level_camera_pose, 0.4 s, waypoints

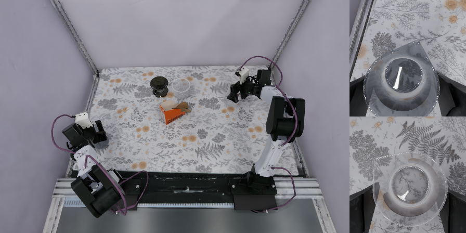R 291 856 645, -57 57 59, 74 3 68, 87. L -439 856 408, -19 60 78, 97 -1 24, 87. Camera 947, -4 86 50, 100 4 0
R573714411443557559574503568087 L390714352481560578597499524087

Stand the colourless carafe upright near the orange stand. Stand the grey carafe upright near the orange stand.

R573712413445556562575501566050 L389714352478560577596499528050
